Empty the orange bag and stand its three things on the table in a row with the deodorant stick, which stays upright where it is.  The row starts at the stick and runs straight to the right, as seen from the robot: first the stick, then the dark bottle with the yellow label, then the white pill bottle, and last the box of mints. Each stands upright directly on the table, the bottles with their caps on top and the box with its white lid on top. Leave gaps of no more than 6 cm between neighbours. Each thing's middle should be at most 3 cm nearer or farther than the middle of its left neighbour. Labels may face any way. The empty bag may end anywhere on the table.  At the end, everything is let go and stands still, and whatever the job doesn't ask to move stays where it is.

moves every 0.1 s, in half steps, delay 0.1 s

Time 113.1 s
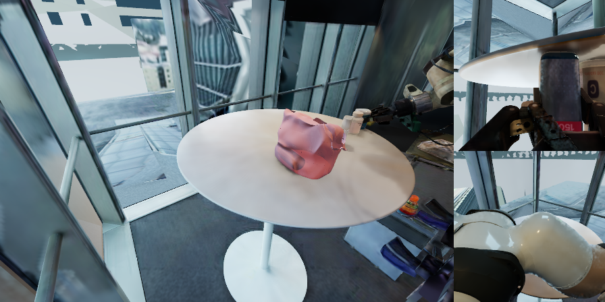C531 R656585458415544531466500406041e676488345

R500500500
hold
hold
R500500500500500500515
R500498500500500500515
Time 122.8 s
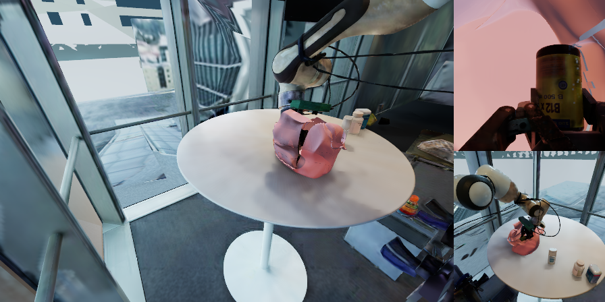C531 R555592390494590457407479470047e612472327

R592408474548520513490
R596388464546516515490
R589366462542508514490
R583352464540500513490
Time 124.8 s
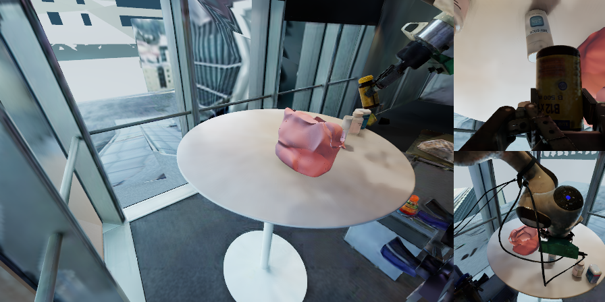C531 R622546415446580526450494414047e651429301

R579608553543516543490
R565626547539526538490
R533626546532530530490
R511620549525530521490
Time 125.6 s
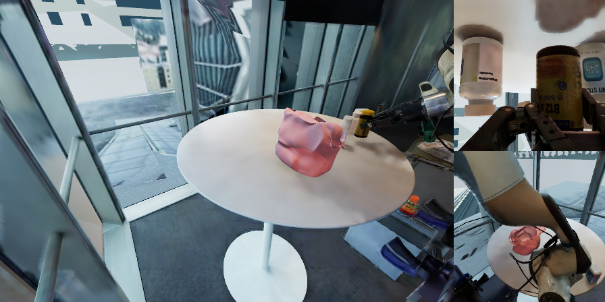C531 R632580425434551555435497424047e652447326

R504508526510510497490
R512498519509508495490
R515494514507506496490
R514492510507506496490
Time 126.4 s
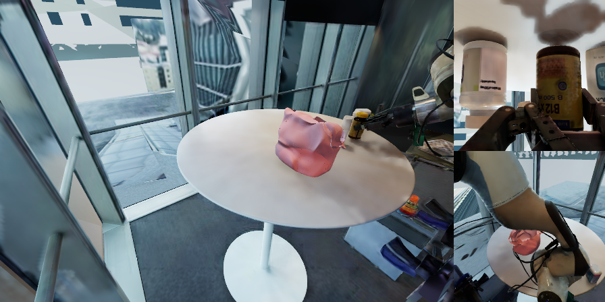C531 R631581428436549559432499426047e651450329

R508498500
R506496498
R501496498
R499496498
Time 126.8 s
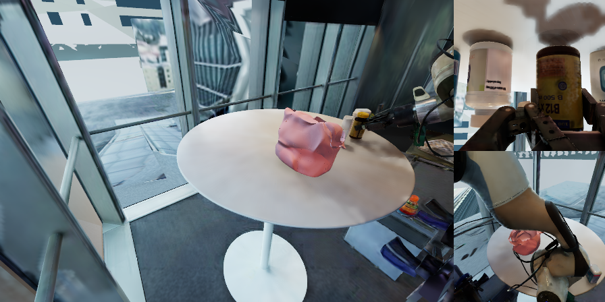C531 R633582428437550560432501427047e651450329

R497494497
R497494497
R499496496
R499496496
R501498496
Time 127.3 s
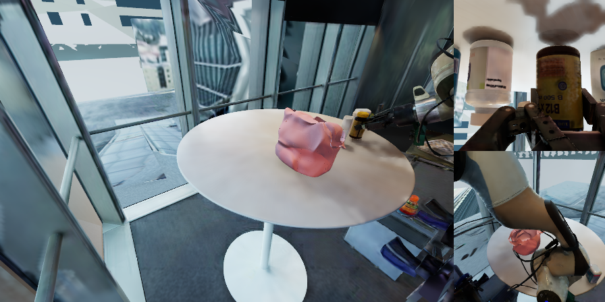C531 R632581428437550560432502427047e651450328

R501500496
hold
hold
hold
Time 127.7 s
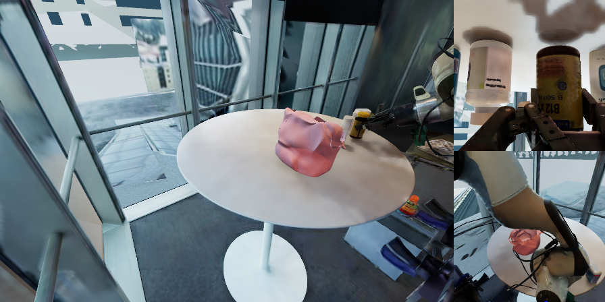C531 R632581428437550560432501427047e651449328

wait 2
R495500506
R490502509
R489502512
R486504517
R485506519
R488508522
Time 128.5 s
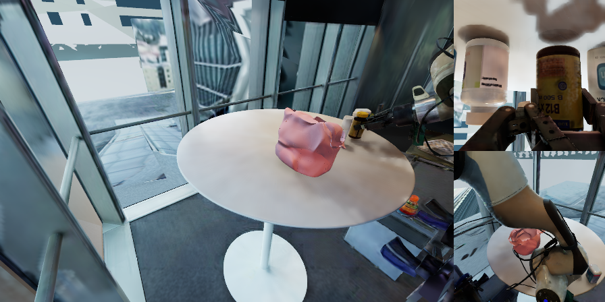C531 R631581428437550560432501427047e651449328

R487510525
R487514525e479520515
R487516525496502501490e478522517
R487520527
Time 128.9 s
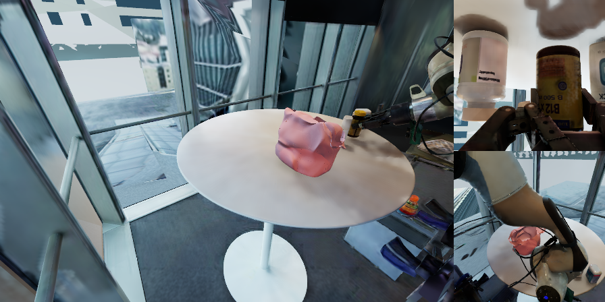C531 R629580430437550560432502427047e649449328

R485522527
R490524528
R495530525
R498534521
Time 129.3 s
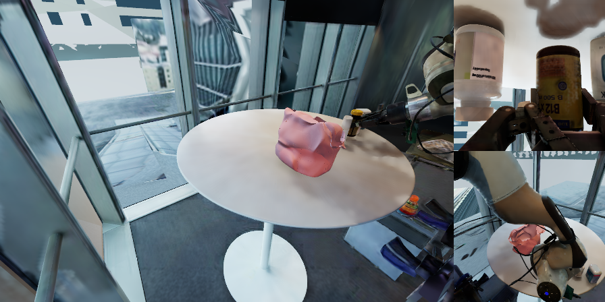C531 R627580431437549560432502427047e648450328

R501536518
R501536518
R500536519e478534524
R500536519e476536524
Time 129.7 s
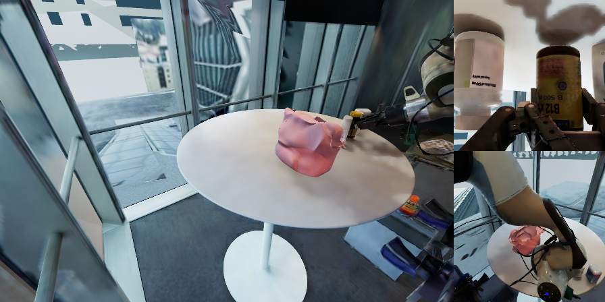C531 R627582431438550560431501427047e647452329

R497536518
R495534516
R495532516
R496532516500498506490
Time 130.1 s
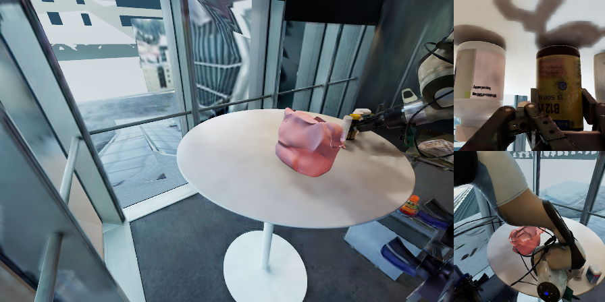C531 R627585431439552560431502428047e645453330

R499532517500498506490
R498534515e482538524
R498540513e479540525
R497544511
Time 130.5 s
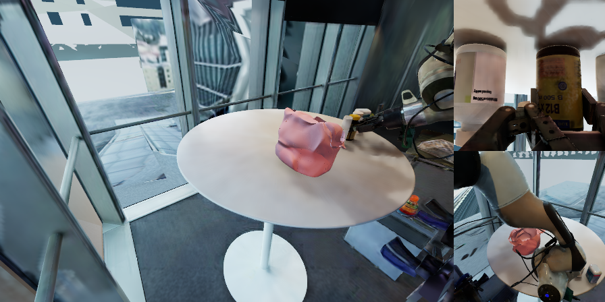C531 R627585432438550560431501428047e644454331

R500500500500500500490
hold
hold
hold
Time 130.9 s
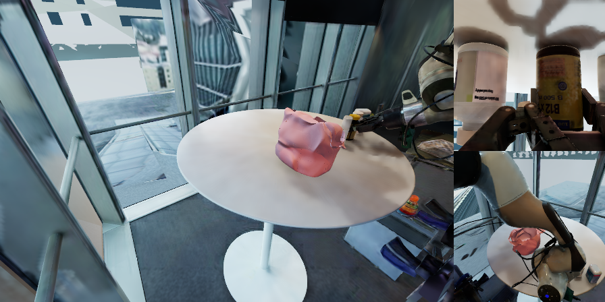C531 R627585432438550561431502427047e643454331

hold
hold
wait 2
R498500501501500502514
R498500501501500502509
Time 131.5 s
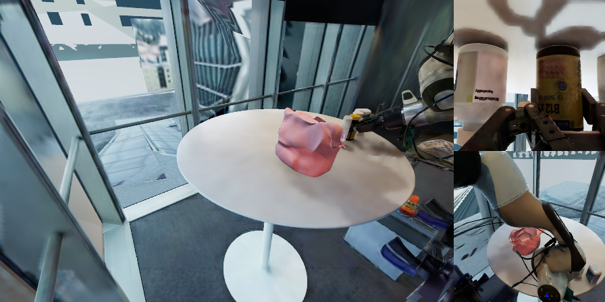C531 R627585432438550561431502428047e642454331

R503498497501500502509
R508498491
R519494480
R527492471e499486490
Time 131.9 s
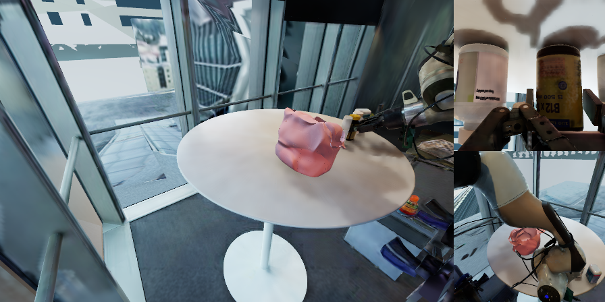C531 R628585432438549561431502428056e642454331

R538480459499496498500e504474480
R544470451497494497500
R543450443491488492500
R544432438489482491500
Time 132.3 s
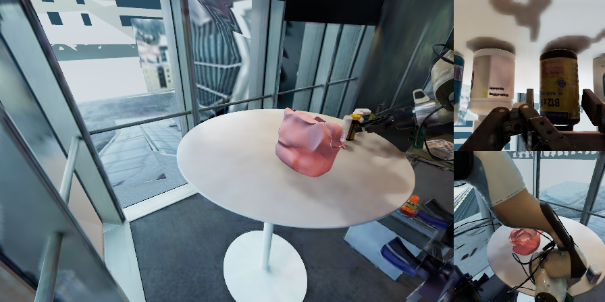C531 R634583428439550561430502428056e643451328

R539422442486480490500
R536418447484480488500
R526436456486484488500
R519454465488488489500
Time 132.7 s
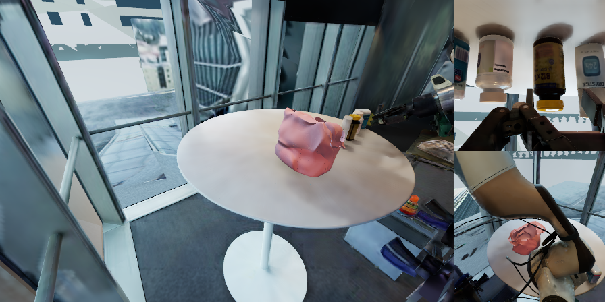C531 R641570420435556551438499422056e647443321

R509478476493492490500
R505496482493494492500
R504506486495496491500
R503510491495496491500
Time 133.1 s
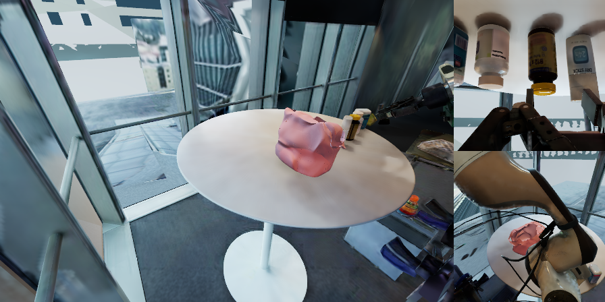C531 R642566418435558549439498421056e649439316

R506510494496496493500
R507506496496496493500
R506504498498498494500
R505500503
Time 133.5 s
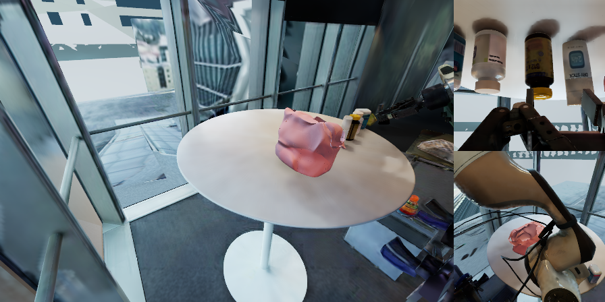C531 R642568417435560547440498420056e648439316

hold
hold
hold
hold
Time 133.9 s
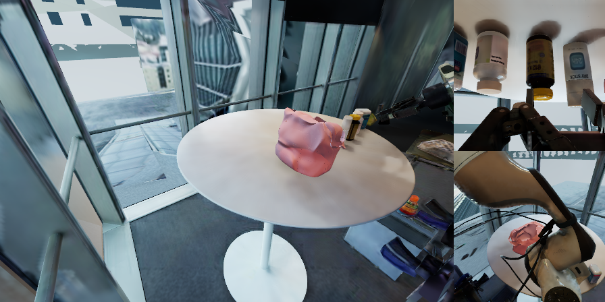C531 R643567417436561547440499420056e649438316

hold
hold
hold
hold
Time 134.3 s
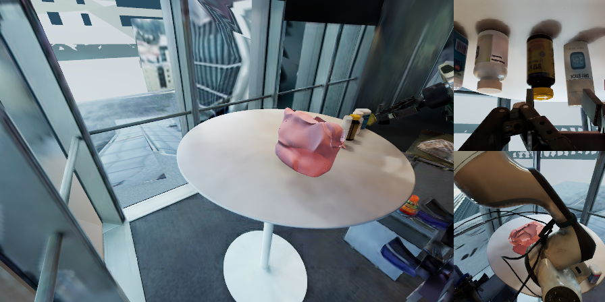C531 R643567417436561547440499420056e649438316

hold
hold
hold
hold
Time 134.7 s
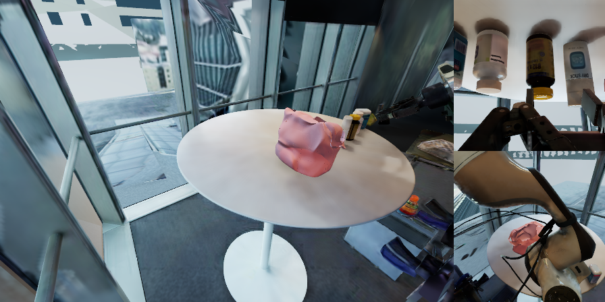C531 R642567417436561547440499420056e649438316

hold
hold
hold
hold
